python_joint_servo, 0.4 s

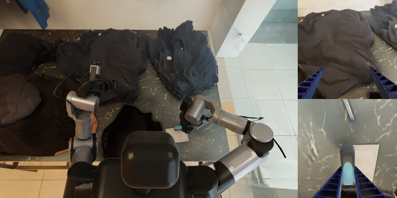R joints -71 -77 68 -119 -87 75 53, 312 -220 45, 0 0 -100, -99 -13 0, 26. L joints -43 21 11 -120 21 101 83, 536 220 222, 80 -12 -58, -14 -99 1, 103. Camera 3 -16 1099, 42 -1 -91, 0 -100 1
right.servo_j([-1.240, -1.341, 1.180, -2.073, -1.515, 1.309, 0.924])
right.gripper.move(0.026)
left.servo_j([-0.757, 0.375, 0.198, -2.087, 0.358, 1.755, 1.448])
left.gripper.move(0.103)

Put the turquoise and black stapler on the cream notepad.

right.servo_j([-1.190, -1.320, 1.151, -2.195, -1.445, 1.328, 1.057])
right.gripper.move(0.012)
